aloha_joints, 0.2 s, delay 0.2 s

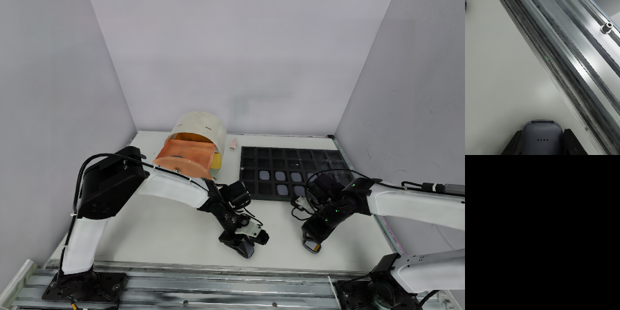R joints 39 71 36 -44 1 -3, 170 -262 56, 15 11 -98, -68 73 -2, 66. L joints -63 122 76 -22 35 50, 118 -50 27, -37 -53 -76, -84 54 4, 40. Camera -174 2 672, 75 1 -66, 2 -100 2
[-1.105, 2.132, 1.335, -0.380, 0.610, 0.872, 0.42, 0.689, 1.245, 0.634, -0.763, 0.015, -0.059, 0.69]

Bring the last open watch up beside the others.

[-1.106, 2.166, 1.313, -0.405, 0.577, 0.884, 0.37, 0.732, 1.195, 0.533, -0.733, -0.009, -0.125, 0.69]
